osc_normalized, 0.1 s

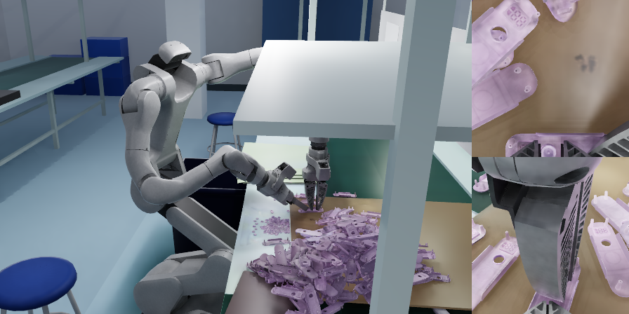R 336 123 25, 46 61 -64, 80 -60 0, 0. L 366 148 23, 0 0 -100, -84 -55 0, 14. Base. Camera 819 -1414 809, -42 84 -34, 89 45 0

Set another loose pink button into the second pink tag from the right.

[0.000, 0.000, 0.000, 0.000, 0.000, 0.000, 1.00, -0.009, -0.004, 0.005, -0.002, 0.004, 0.000, 0.70, 0.000, 0.000, 0.000]
